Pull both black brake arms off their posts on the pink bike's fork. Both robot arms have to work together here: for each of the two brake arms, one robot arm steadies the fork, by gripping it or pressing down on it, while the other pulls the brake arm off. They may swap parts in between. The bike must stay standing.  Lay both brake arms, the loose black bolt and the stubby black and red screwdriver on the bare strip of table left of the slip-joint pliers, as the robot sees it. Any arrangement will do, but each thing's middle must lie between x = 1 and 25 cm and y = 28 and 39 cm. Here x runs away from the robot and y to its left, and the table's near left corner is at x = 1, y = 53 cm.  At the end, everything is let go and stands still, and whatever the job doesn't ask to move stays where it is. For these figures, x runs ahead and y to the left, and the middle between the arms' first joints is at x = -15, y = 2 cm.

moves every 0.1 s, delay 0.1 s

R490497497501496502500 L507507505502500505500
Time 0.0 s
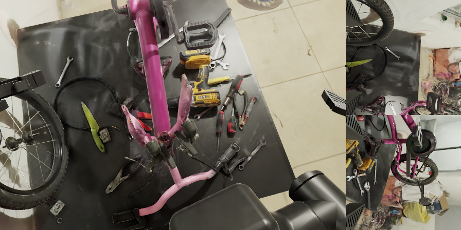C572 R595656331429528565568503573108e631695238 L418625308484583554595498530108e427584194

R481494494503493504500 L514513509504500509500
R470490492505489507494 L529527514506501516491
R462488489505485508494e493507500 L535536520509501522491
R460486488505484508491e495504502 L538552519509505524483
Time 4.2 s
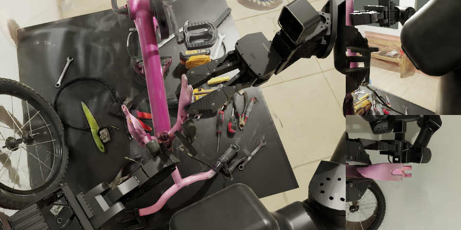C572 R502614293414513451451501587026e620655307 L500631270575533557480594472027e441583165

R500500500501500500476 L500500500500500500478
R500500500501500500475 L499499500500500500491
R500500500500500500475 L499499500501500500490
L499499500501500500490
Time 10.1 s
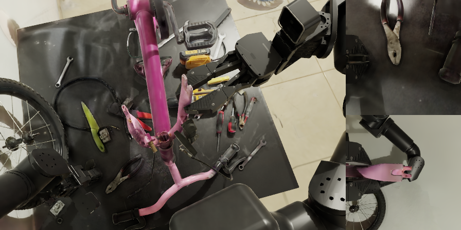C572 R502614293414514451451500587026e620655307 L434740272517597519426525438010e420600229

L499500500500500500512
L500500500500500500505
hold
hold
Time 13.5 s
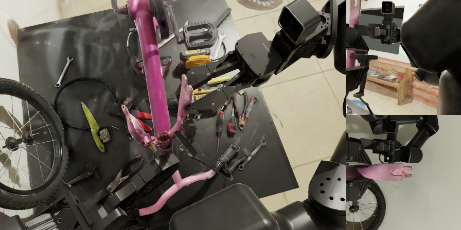C572 R502614293414514451451500587026e620655307 L501629270578508562502599484029e437585165

hold
hold
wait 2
L506501505
L512501509501500500500
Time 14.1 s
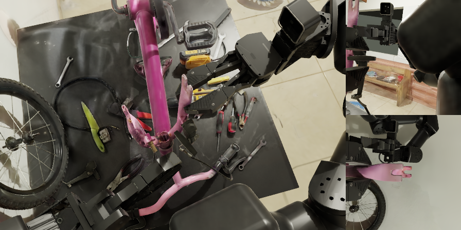C572 R502614293414514451451500587026e620655307 L502628271578507562503599485029e437585166

L516503510
L517503511
L515503509
L513503508
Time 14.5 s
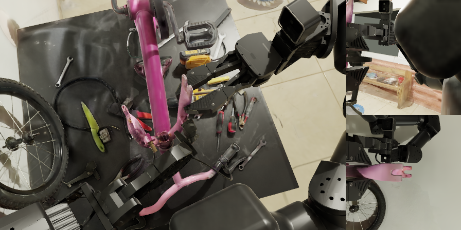C572 R502614293414514451451500587026e620655307 L508629275578507563503599486029e437583171

L507502504500500500470
L503501500500500500470
L501500500500500500480
L500499500500500500490
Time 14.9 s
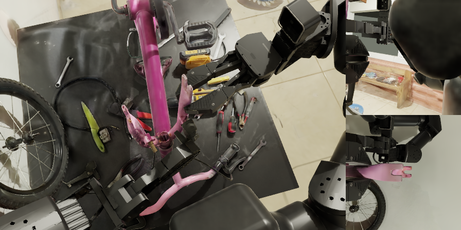C572 R502614293414514451451500587026e620655307 L511629277578507563503599486010e438581174

L500499500500500500490
L500500500500500500490
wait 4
L503499495
L506499490
L508499486
L508499487
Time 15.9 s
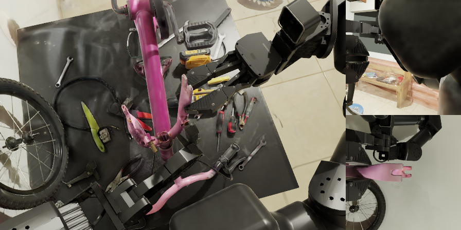C572 R502614293414514451451500587026e620655307 L512629274578507563503599486010e440581171

L508500488
L507500488
L504500493
L501500497
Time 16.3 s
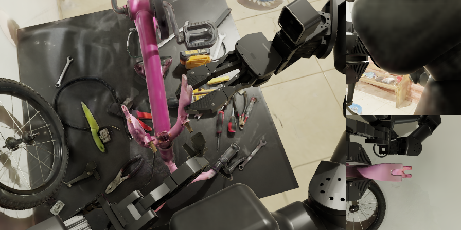C572 R502614293414514451451500587026e620655307 L515629269578507562503599486010e443582167

hold
hold
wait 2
L496509497498503503490
L491517495496505506490
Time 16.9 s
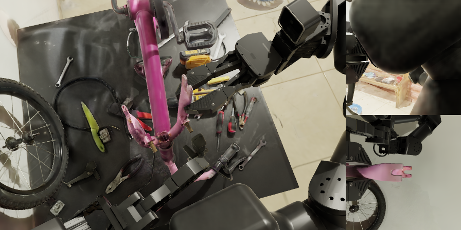C572 R502614293414514451451500587026e620655307 L515630269578508562501599485010e442582167

L481528494493508509490
L476539490490512513490
R500500500500500500524 L470545489489513515490
R500500500500500500524 L468548488489514517490
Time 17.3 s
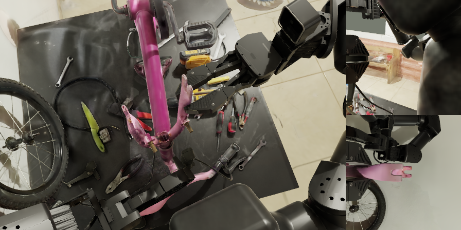C572 R502614293414514451451500587026e620655307 L507644264583529547481595475010e436582174

R509499506500500500521 L468549487489514518490
R518497511500500500509 L468550487489514518490
R524515518505499494500 L467550486490513519490
R526535520509496487500 L467550486490513519490
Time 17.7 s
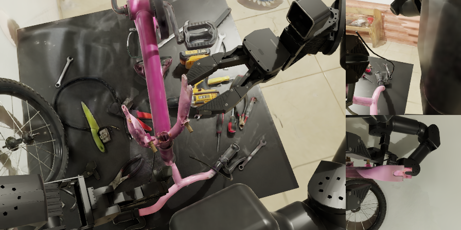C572 R509616296416519450449500586048e623654306 L491669256577561520446578469010e431582190

R523549519512494482500 L466549486491512520490e495502532
R519557517515492480500 L466549485492511520490e498502528
R516561514517490481500 L465548485494508520490
R514563511519489483500 L463548485495507521490
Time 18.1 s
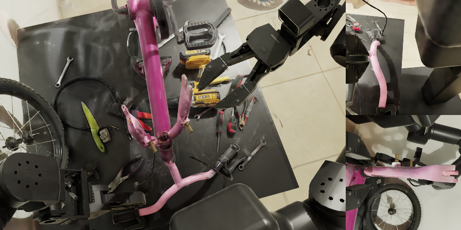C572 R517636303428547448441498580048e625652305 L478687251559581503423557471010e430582200

R514565509519488484500 L461546483497504522490
R514566508519487485500 L460544483500502522490
R514567506519486486500 L458542481503501521490
R515567504518485487500 L457541481506501520490
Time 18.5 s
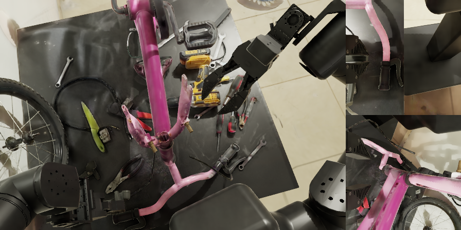C572 R524666309454578458425491565048e625652304 L457709245525597501406525476010e433580204

R517567502516484488500e508500494 L464538482508503516490
R519567501515485488500e509498493 L472536483508506512490
R524565502514485488500 L482526487506505507490
R526563500512484489500 L491518489503504503490
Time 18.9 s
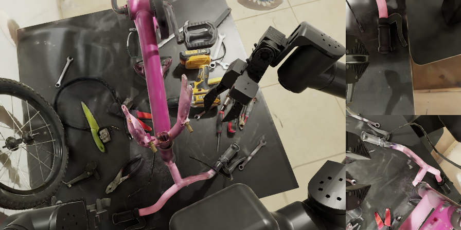C572 R530690311474592470412491547048e627653302 L444721240507599511402509484010e431582202

R530562501511484489500 L495509495
R533561502510484489500 L500504498
R532554502508484489500
R532549503507485489500 Le494504495
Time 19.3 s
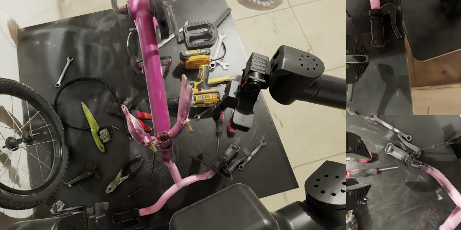C572 R542714313495598483403499524048e630655299 L442725238505599513401507487010e428584201

R524535503505489492500 Le493505493
R517523500502493495500
R508511501501497497500
R503504500
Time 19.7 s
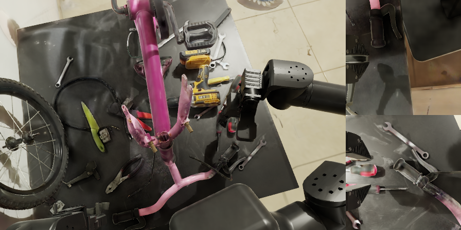C572 R551727314506599490401507511048e631657298 L442725238505599513401507487010e426585200

hold
hold
hold
hold
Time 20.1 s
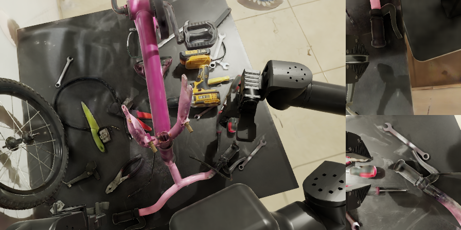C572 R551728314507599490401508510048e631657298 L442725238505599513401507487010e426585200

hold
R502510498501500505490 L500509500
R504519496501500509490 L499519500
R508524494500500505492 L501525498
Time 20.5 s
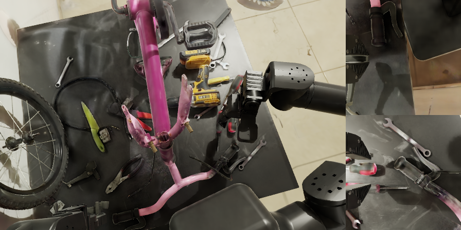C572 R551730315501600491401502511044e632656297 L441727239505599514401506488010e424587202

R505525494 L501525497
R502520495 L501519497
R501515496 L501514497
R500507498500500500462 L501508498500499500514
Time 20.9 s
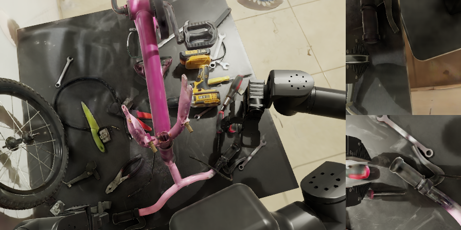C572 R552739313499600492401500511039e635655294 L441736239505599514401507487010e418593207

R500502498500500500462 L501503498500499500514e495505498
R499500499500500500470 L501501498500499500512
R499500499500499501470 L501500498499500499505
R499500499500499501470
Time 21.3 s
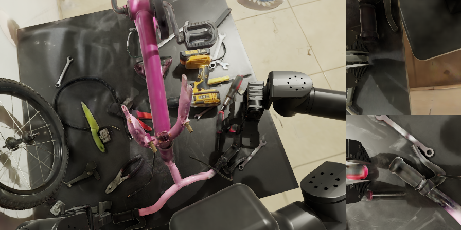C572 R552740313499600492401500511031e635656294 L441737238505599514401507487022e416595207

hold
hold
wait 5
R501490501 L500490499
R501479502 L499480498
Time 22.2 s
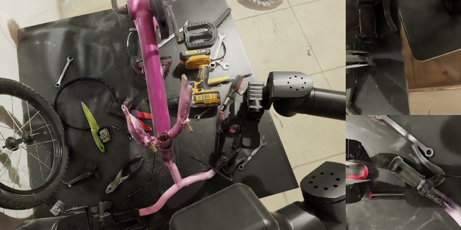C572 R552739312498600491401499510031e635655294 L442736238506599513401507487022e417594207

R489464504504495502490 L505468511499494496500
R479455503507490504490 L511461524497487492500
R465448502511484508490 L513460543497484490500
R458445503515480511490 L518462551496481487500
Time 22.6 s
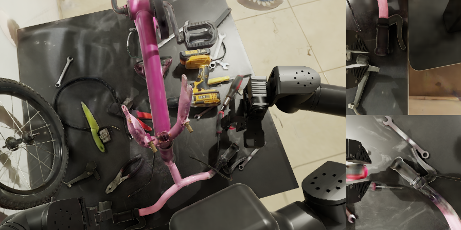C572 R548725312496600496400496500031e634653295 L446723243514599509405516472022e424587204

R457442504518480514490 L518462553495480485500
R461440507519482515490 L517462552495480485500
R464438509519483515490 L515462552494480485500
R466436510520484516490 L514462549493481485500
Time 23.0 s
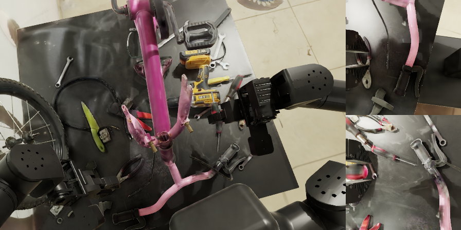C572 R530700315474595519408481467031e632651299 L458704266537593508428534440022e429585214

R467436511521486516490 L511462549493481484500
R468437512522487516490e494499506 L509462548493480484500
R466437512521487517490e489505509 L504461546493480484500
R465439512520487516490 L502460543493481483500e495510513
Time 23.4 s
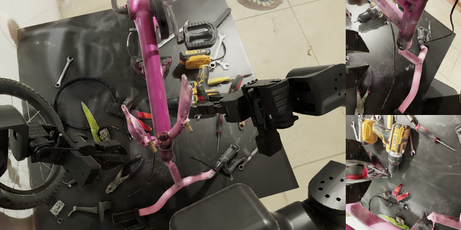C572 R518678319451580536420476445031e629650301 L464688284555583511455541421022e431587223

R462442514518487516490 L496458541494481483500e489510504
R459442514518487517490 L495456539494481482500
R455447515516488516490 L490453535494481482500
R451451515513488515490 L486452530494481482500
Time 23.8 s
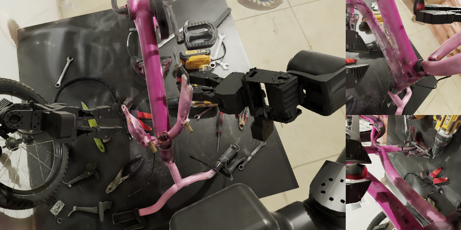C572 R502656325428555543438478425031e621654307 L464668302571567522491540409022e428590225

R446458515510489515490 L486451527494481482500
R444464515508489515490e449521517 L489450524494482481500e491498479
R446473512504490514490e450521512 L494453521493482481500e495496478
R450477512501492513490 L498455520493482481500
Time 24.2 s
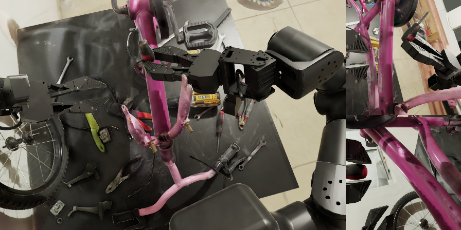C572 R480640332413532537456480413031e603660315 L459647314578548539528528408022e425590219

R464486509500494508490 L503458519493482482500
R475491506499496505490 L504461520493482482500
R488493503500498503490 L507464520493482482500
R496497500 L509466519493482482500
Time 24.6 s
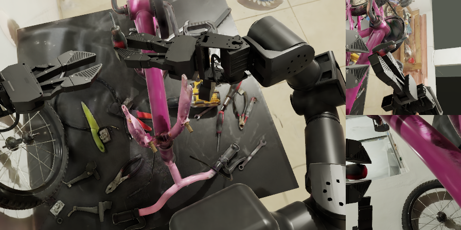C572 R466635335407522529466476409031e592665317 L459627326575529559562503421022e428586211

R500498500 L511470517494484484500
R500498500 L512474515495486485500
R500498500 L510482510496490490500e503496489
R500498500 L508489506498494494500
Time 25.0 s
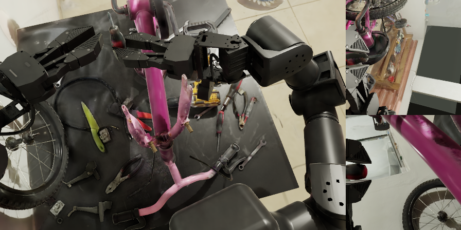C572 R466635335407522529466476409031e591665317 L462617332566520572575484436022e431582206

R500498500 L503493503499497496500
L502500499
hold
hold
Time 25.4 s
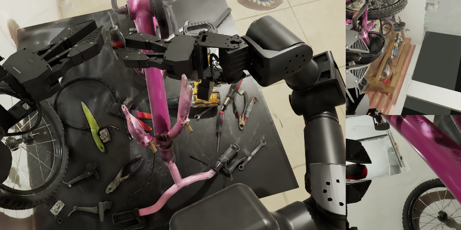C572 R466635335407522529466476409031e591665317 L463614333564518575577479439022e431582205

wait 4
L502502507499500498500
L505504513498500496500
L508505516498500497500
L509505516498500498500
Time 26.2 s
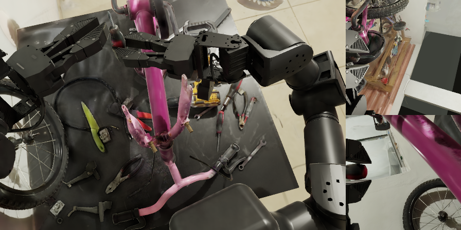C572 R466635335407521529466476409031e591665317 L464615336565517574576476440022e431583208

L509504513
L509503511
L506501507500500500477
L502500503500500501477
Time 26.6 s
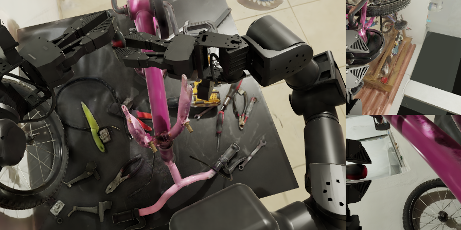C572 R466635335407521529466476409031e591665317 L468617341565518574576473440019e432583212

L500500501501500501485
L501500500501501500495
L500500501500500500495
L500500501500500500495
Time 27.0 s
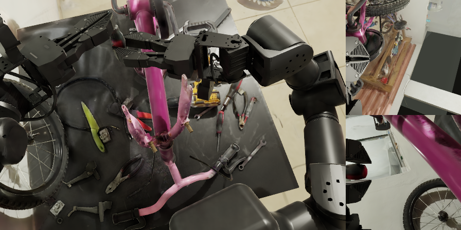C572 R466635335407521529466476409031e591665317 L468617341565517574576474440005e432583213

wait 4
R499500500500500500515
R500500500500500500515
R500500499500500500513
R500500500500500500506
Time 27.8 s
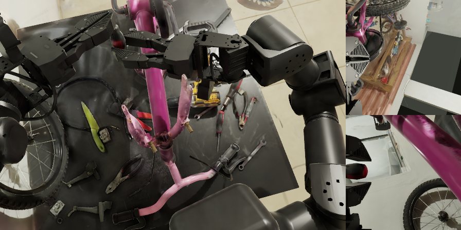C572 R466634335407521529466476409044e591665317 L468617342565518574576474440005e432583213

hold
hold
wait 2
R509498497
R519496494
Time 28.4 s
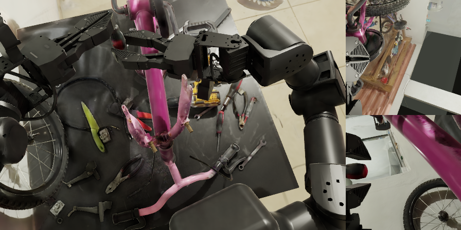C572 R467634335407521529466476409045e592664317 L468617342565517574576474440005e432583213

R532498490501498497500
R539503486502496495500
R544516482504491488500 L498508494499501501495
R547531477506486481500 L496516488
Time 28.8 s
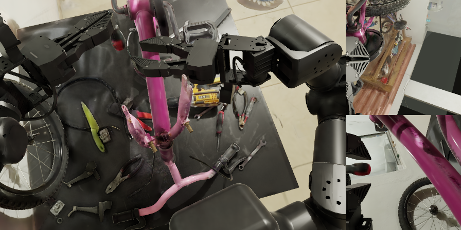C572 R480636328407527523471479407045e602661315 L468617341565518574576474440005e432583213

R547536485504489478500 L490529478498502503495
R545540491502493475500 L488540470496503505495
R542546502498499474496 L486547466495502507495
R540547510496504475500 L486550464494503508495
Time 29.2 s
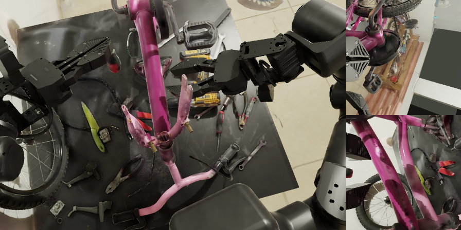C572 R501655321421561511479490403045e611649314 L464633330566527570575479437005e429584209

R537550518493509477495 L486551463492503510495
R535550523491513479500 L486552464491503512495
R534551527489517482500 L487551464490504515495e502497491
R532550529488519485500 L486552463489505516495e504497493
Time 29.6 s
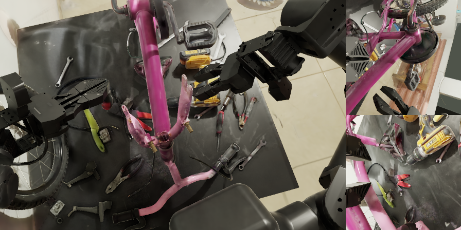C572 R514673328442581512463487408040e615642312 L459652317564544563574484435005e429583205

R532550529488521488500 L486549463489505517495
R532550529488522490500 L486551462488506519495
R534551528487522492500 L485551462487507520495
R534552527487523494500 L484551462487507521495
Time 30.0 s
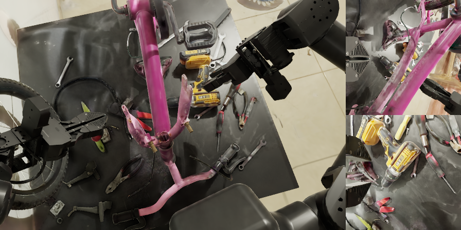C572 R528695341461591512432480429040e619644310 L453676299551573546570496429005e434580206

R536551526487523496500 L485551461487509521495e509496508
R536551525488523497500 L486551460486510520495e503500508
R534547523489522498500 L487549463487510519495
R531543519490519499500 L487550462488511519495
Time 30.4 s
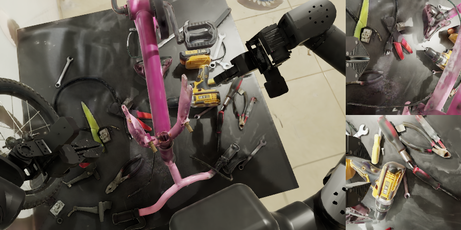C572 R540712351467594508415474455040e623648307 L446695286532591528561502421005e438579210

R524531514493514499500 L487551460488512517495e496506518
R516522508496510499500 L488551459487513516495e488511518
R507511503498505500500 L492545464490512513495
R504505500 L493541466491511511495
